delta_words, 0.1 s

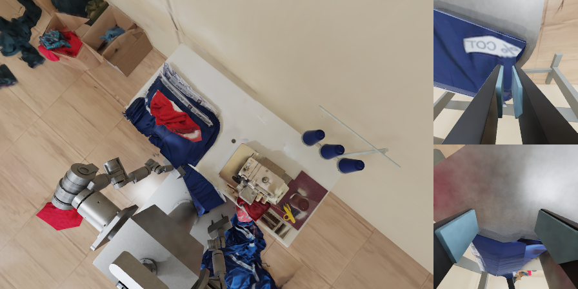R 12 1618 -334, -9 97 25, -85 5 -52, 70. L -238 1615 30, 32 94 11, -63 13 76, 9. Camera 1308, 0 99 11, 100 0 0

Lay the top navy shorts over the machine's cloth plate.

R right 4 up 5 near 9 tipaway 0 L left 1 up 4 near 5 tipnear 1 ccw 1 close 9
